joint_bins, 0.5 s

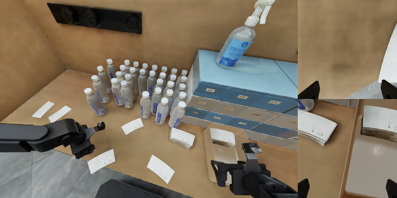R joints -27 61 13 -129 -62 -28 88, 489 -314 146, 56 14 -82, 25 -97 0, 94. L joints 96 -59 -112 130 89 31 -74, 423 243 54, 1 2 -100, -63 -78 -2, 75. Torso joints 120. Base. Camera 363 -52 571, 61 15 -78, 27 -96 3

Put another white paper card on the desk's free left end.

128 128 128 128 128 128 128 241 127 163 127 140 143 160 139 195 128 128 128 128
